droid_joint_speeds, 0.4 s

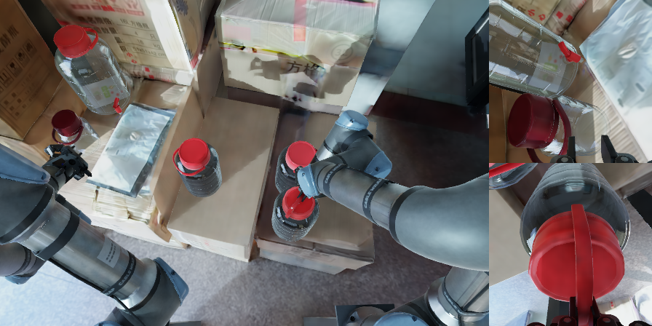R joints -70 -111 -122 -51 117 61, 404 -174 856, -36 34 -87, -70 -71 1, 13. L joints -38 -123 -132 27 55 94, 565 570 908, 79 8 -61, -49 -53 -70, 28. Camera 60 6 1832, 43 0 -90, -3 -100 -2

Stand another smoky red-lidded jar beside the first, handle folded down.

[0.13, 0.16, 0.20, -0.30, 0.04, 0.12, 1.00, 0.00, 0.00, 0.00, 0.00, 0.00, 0.00, 0.68]
